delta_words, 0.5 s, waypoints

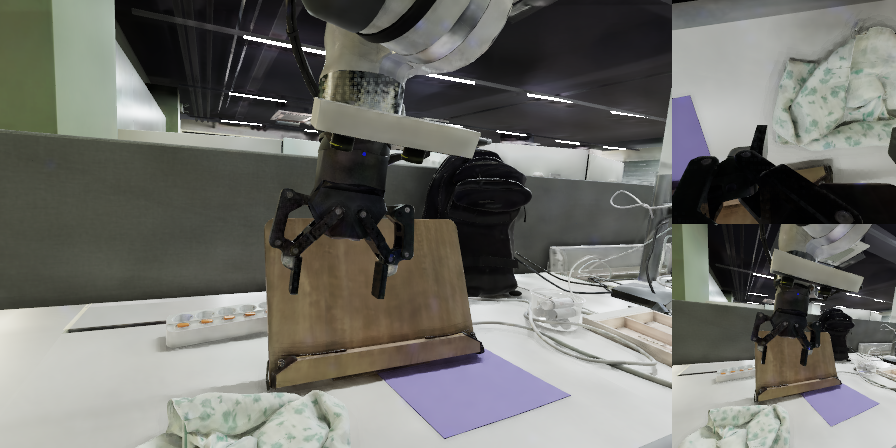R 6 113 341, -7 100 -7, -97 -8 -23, 88. Camera 309, 1 11 99, 100 -5 0

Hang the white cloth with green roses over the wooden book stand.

R left 86 down 48 near 8 tipaway 2 tipright 2
